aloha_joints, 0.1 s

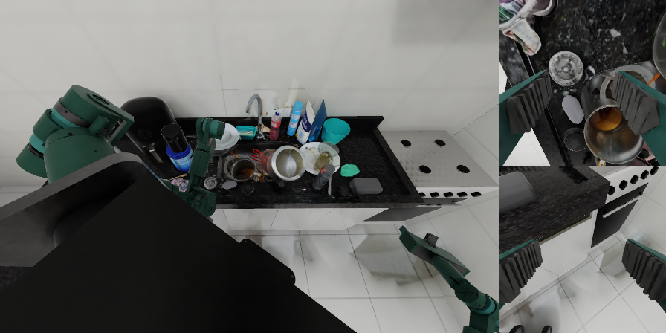R joints -102 79 115 -98 25 43 -12, 562 -455 99, 75 2 -66, 1 -100 -1, 80. L joints 62 106 -117 -102 38 119 -90, 318 498 141, -4 13 -99, 93 38 1, 59. Torso joints 186. Base. Head 34 56. Camera 50 45 846, 46 32 -83, 56 -83 -1
[1.079, 1.850, -2.036, -1.786, 0.655, 2.077, -1.575, 0.74, -1.783, 1.374, 2.007, -1.708, 0.443, 0.757, -0.206, 1.00, 0.186, 0.000, 0.000, 0.000, 0.600, 0.977]

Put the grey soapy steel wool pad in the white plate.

[1.086, 1.915, -2.066, -1.722, 0.634, 1.986, -1.753, 0.72, -1.783, 1.374, 2.007, -1.708, 0.443, 0.757, -0.206, 1.00, 0.186, 0.000, 0.000, 0.000, 0.598, 0.977]
